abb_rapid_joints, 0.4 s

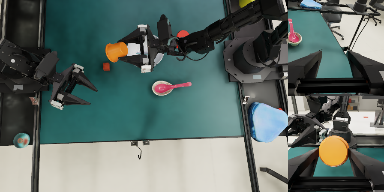R joints 1 12 39 -1 -58 1, -16 50 210, -3 100 6, 100 3 0, 48. L joints -27 -19 71 -2 -44 -13, -156 157 177, -43 -89 -16, -89 38 25, 44. Camera -276 -12 764, 19 -1 -98, -5 -100 0
T_ROB_R: MoveAbsJ [1.3,11.7,39.3,-1.3,-57.6,1.5], vmax, fine, tool0;
T_ROB_R: g_MoveTo 48.1;
T_ROB_L: MoveAbsJ [-27.3,-18.9,71.2,-2.2,-44.4,-13.1], vmax, fine, tool0;
T_ROB_L: g_MoveTo 44.0;

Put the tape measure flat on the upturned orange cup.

T_ROB_R: MoveAbsJ [0.3,10.7,24.6,-0.7,-9.4,0.8], vmax, fine, tool0;
T_ROB_R: g_MoveTo 30.6;
T_ROB_L: MoveAbsJ [-47.2,-19.8,62.6,-8.7,-12.4,-18.1], vmax, fine, tool0;
T_ROB_L: g_MoveTo 44.5;
